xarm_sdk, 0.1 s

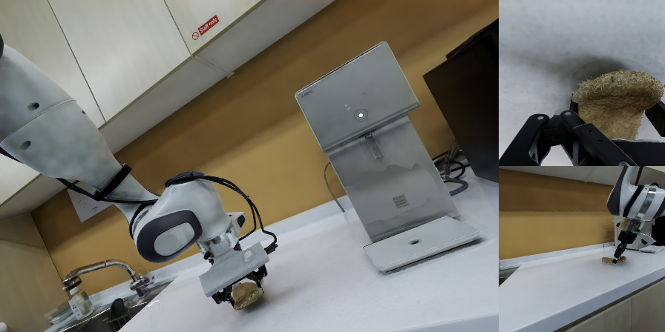R 547 60 17, 32 20 -93, -55 84 0, 65. Camera 43 -295 283, 93 37 3, 34 -83 -44
arm.set_servo_cartesian([546.9, 60.4, 17.5, -179.8, 22.3, -146.8])
arm.set_gripper_position(654)

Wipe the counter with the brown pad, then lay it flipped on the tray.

arm.set_servo_cartesian([543.7, 18.9, 15.6, -180.3, 20.7, -151.3])
arm.set_gripper_position(252)
